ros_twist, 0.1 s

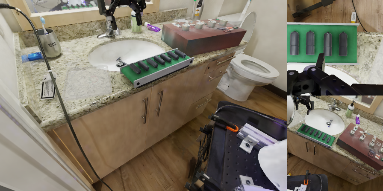R 92 567 193, -19 -36 -91, -89 46 0, 88. Camera -309 314 354, 65 30 -70, 45 -89 4

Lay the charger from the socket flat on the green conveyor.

twist: {linear: {x: 0.001, y: 0.001, z: -0.005}, angular: {x: -0.03, y: 0.02, z: -0.01}}
gripper: {position: 0.088}
